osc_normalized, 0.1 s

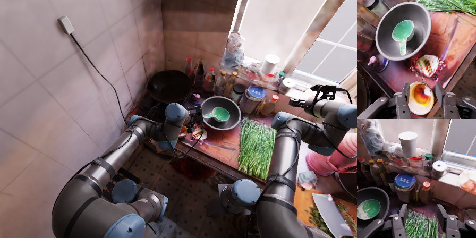R 380 -553 1141, 75 -9 -66, -11 -99 1, 53. L 360 -47 971, 36 -33 -87, -93 -13 -34, 49. Camera -157 40 1809, 54 -1 -84, 0 -100 1

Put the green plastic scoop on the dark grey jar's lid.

[0.000, 0.000, 0.000, 0.000, 0.000, 0.000, -0.20, -0.021, 0.108, 0.078, -0.029, 0.053, 0.045, -0.10]
